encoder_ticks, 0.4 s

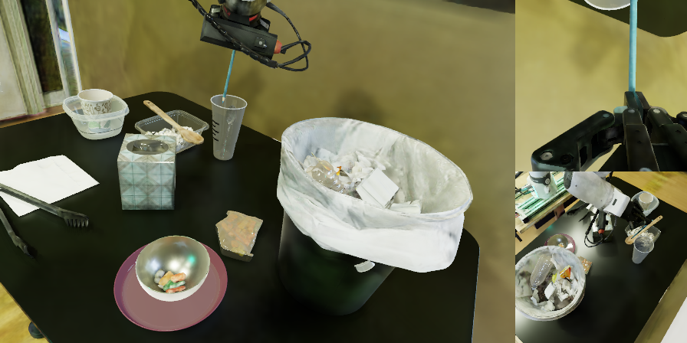R joints -40 19 39 -115 68 152 -99, 711 29 344, 59 54 -60, -62 78 10, 5. Camera 125 -480 493, 70 46 -55, 62 -77 15
1593,2259,2488,735,2819,3781,924,5

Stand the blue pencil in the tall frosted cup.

1569,2323,2538,792,2918,3760,727,0
